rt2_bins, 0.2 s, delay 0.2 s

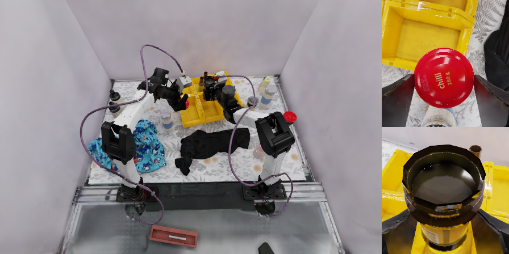R 510 -66 189, 90 42 -9, 42 -91 -2, 57. L 404 79 202, 32 -68 -66, -91 -42 0, 66. Camera -188 19 949, 51 2 -86, -1 -100 -3

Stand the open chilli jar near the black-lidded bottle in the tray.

0 133 130 104 128 128 128 210 128 128 128 128 128 128 185
